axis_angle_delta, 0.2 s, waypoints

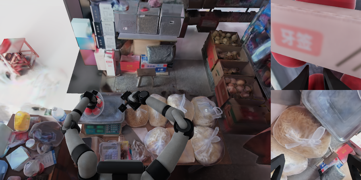R 469 -21 329, 18 18 -97, 62 74 26, 89. L 546 303 145, 22 17 -96, -29 -93 -23, 20. Camera -122 -46 1345, 57 -1 -82, 1 -100 2

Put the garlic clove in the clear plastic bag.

right position: 0.0 0.0 0.0; gripper: 9.0
left position: 0.2 0.0 -0.6; rotation: -0.56 -0.56 -0.61 0.8; gripper: 2.2
